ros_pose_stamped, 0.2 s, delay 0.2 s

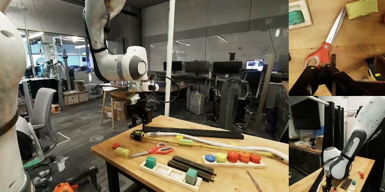R 466 217 105, -1 -1 -100, -6 100 -1, 62. Camera 58 -301 387, 64 74 -20, 76 -65 -2
pose: {position: {x: 0.4658, y: 0.2170, z: 0.1048}, orientation: {x: 0.030, y: -1.000, z: 0.003, w: 0.004}}
gripper: {position: 0.0615}

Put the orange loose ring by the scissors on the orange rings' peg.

pose: {position: {x: 0.4297, y: 0.2657, z: 0.1133}, orientation: {x: 0.128, y: -0.992, z: -0.001, w: -0.002}}
gripper: {position: 0.0617}
